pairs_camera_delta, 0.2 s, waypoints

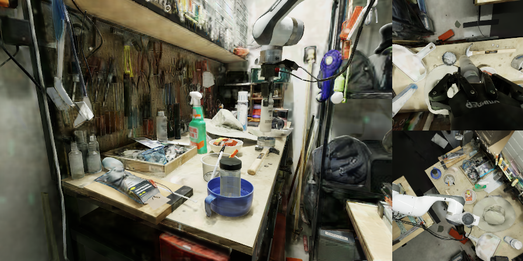R 312 -117 850, 0 98 20, -55 16 -82, 49. Camera 260, -2 -98 -19

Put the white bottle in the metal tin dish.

position x=+27 y=+2 z=+64 rotation rx=-0.8 ry=-0.3 rz=-1.2 grip=-40
